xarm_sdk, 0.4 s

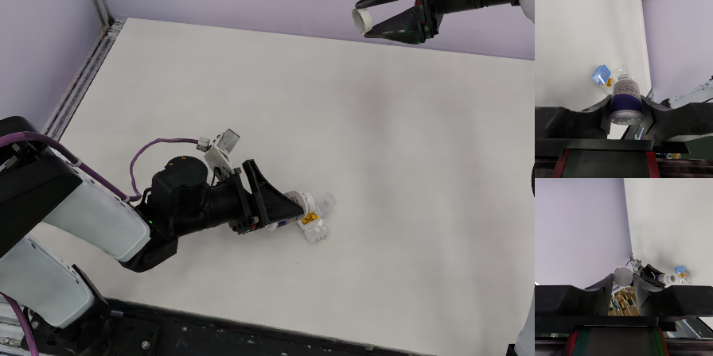R 448 -44 301, 20 88 -43, -17 -40 -90, 39. L 232 41 80, 58 -76 -30, -17 -47 87, 50. Camera -112 8 699, 54 10 -84, 17 -99 -1
right.set_servo_cartesian([448.3, -43.8, 301.2, -115.2, 3.9, -14.3])
right.set_gripper_position(380)
left.set_servo_cartesian([231.9, 41.3, 79.8, 108.8, -23.5, 29.7])
left.set_gripper_position(494)

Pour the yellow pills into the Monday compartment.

right.set_gripper_position(0)
left.set_servo_cartesian([226.3, 44.3, 78.1, 108.2, -23.4, 30.7])
left.set_gripper_position(69)
